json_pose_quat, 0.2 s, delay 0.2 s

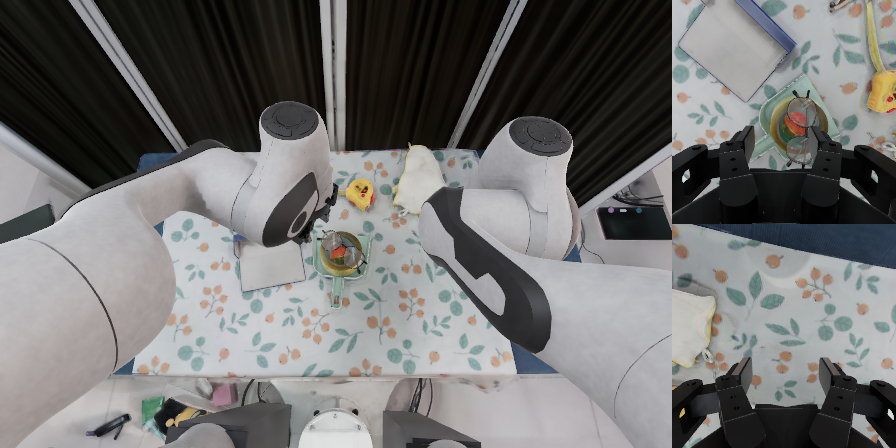R 448 -255 191, 0 0 -100, -97 -23 0, 58. L 454 37 199, 0 0 -100, 83 -56 0, 48. Camera 173 -44 871, 39 5 -92, 6 -100 -3
{"right": {"position": [0.448, -0.255, 0.191], "rotation": [0.001, 0.784, -0.621, 0.001], "gripper": 0.058}, "left": {"position": [0.454, 0.037, 0.199], "rotation": [0.002, 0.884, 0.467, -0.002], "gripper": 0.048}}

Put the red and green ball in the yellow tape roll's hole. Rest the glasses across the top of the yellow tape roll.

{"done": true}
